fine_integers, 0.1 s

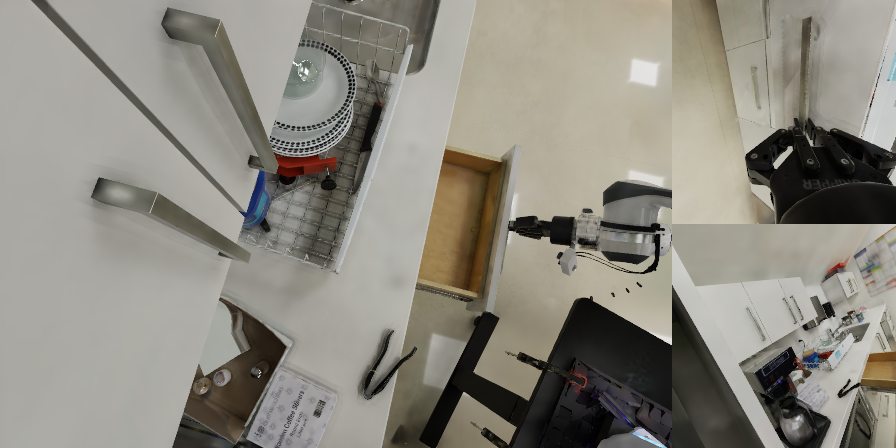R 382 -411 -120, 80 22 -55, 54 13 83, 17. Camera 688 9 938, 10 -18 -98, -87 -50 0
38237,-41073,-11967,14406,18665,10132,1729

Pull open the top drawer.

35906,-41775,-11791,14278,18698,10121,2
